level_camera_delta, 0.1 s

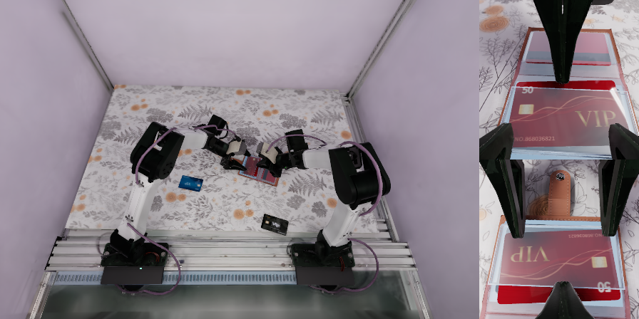R 114 824 443, -71 68 20, 28 1 96, 0. L 59 829 461, 86 45 -23, -26 0 -96, 66. Camera 850, 4 87 49, 100 -4 0

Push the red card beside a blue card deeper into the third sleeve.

R500505499499500500500 L499504501499498503499
